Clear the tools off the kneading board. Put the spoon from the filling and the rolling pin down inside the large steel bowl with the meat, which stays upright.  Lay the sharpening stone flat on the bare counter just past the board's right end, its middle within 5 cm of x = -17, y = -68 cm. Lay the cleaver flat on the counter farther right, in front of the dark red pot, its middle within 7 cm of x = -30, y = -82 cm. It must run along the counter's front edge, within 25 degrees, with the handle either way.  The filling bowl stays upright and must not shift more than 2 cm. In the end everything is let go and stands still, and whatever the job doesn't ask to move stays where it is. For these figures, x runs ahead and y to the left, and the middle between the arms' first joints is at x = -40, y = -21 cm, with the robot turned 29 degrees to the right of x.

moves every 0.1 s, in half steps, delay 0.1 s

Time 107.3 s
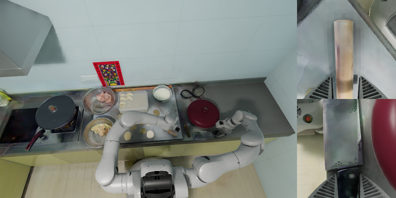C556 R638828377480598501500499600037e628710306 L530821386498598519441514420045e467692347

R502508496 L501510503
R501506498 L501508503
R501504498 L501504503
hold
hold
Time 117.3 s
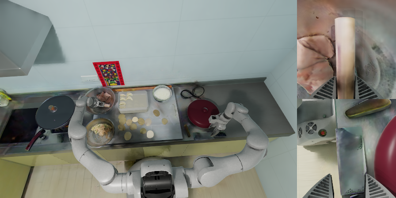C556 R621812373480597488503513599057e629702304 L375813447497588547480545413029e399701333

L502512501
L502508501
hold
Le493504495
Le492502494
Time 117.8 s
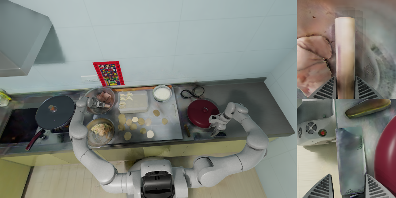C556 R621812373480597488503513599057e629702304 L376815448497588547480546413029e399702334

L497506492
L497502497
L503496503
L501494503
hold
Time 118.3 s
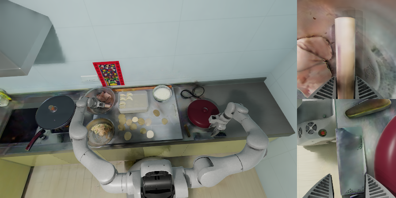C556 R621812373480597488503513599057e629702304 L376815447497588547480545413029e399703333

hold
hold
hold
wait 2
L500502500501498498524
L500502500501498498524
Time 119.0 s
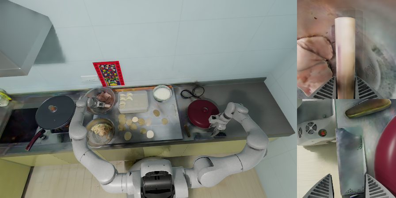C556 R621812373480597488503513599057e629702304 L376815447497588547480545413030e398703333

L500500500500500500522
hold
hold
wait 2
L502468490
L503436479
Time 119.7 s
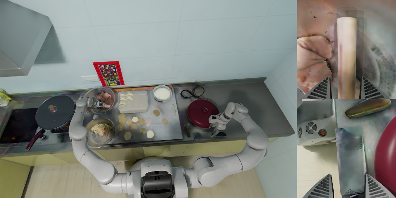C556 R621812373480597488503513599057e629702304 L377814446498589546480545413051e396700330

L498406471
L498396464
L511398455
L521406446
L532418442e455482413
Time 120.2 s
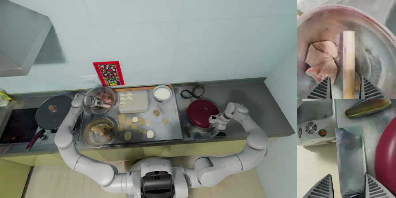C556 R621812373480597488503513599057e629702304 L380792435497589546480545413051e386691316

L537426440e462492418
L520464459
L503490484
L496494500
L497496501
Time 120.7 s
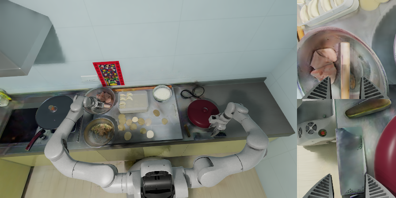C556 R621812373480597488503513599057e629702304 L385784427497588547480545413051e380688304

L497496501
L497496501
hold
hold
hold
hold
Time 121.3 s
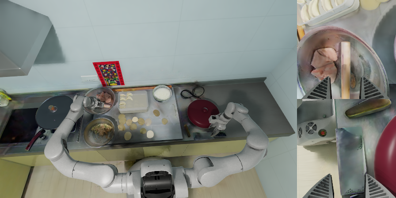C556 R621812373480597488503513599057e629702304 L385783428497588547480545413051e380688304

hold
hold
hold
hold
hold
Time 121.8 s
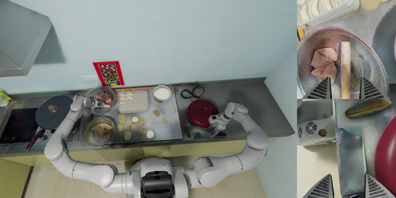C556 R621812373480597488503513599057e629702304 L385783428497588547480545413051e380688304

hold
hold
hold
hold
hold
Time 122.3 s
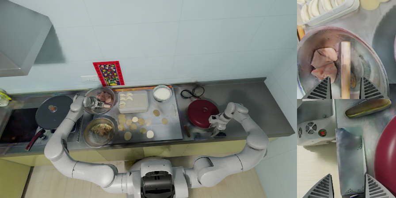C556 R621812373480597488503513599057e629702304 L385783428497588547480545413051e380688304

done
